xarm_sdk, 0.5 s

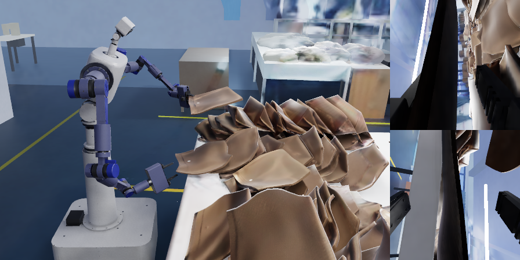R 430 -148 -4, 82 52 23, -32 9 94, 67. L 551 360 276, 56 -82 9, 16 0 -99, 30. Base. Camera 518 -2032 923, 2 94 -34, 100 -2 0
right.set_servo_cartesian([429.7, -147.6, -4.5, 76.2, 14.0, 119.1])
right.set_gripper_position(697)
left.set_servo_cartesian([551.2, 360.3, 275.9, -84.6, 7.8, -144.8])
left.set_gripper_position(311)
base.move(0.0, 0.0, 0.0)

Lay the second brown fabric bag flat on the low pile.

right.set_servo_cartesian([447.6, -136.1, 1.1, 76.1, 14.0, 119.0])
right.set_gripper_position(706)
left.set_servo_cartesian([551.2, 360.2, 275.9, -84.6, 7.8, -144.8])
left.set_gripper_position(0)
base.move(-0.1, 0.0, 0.0)
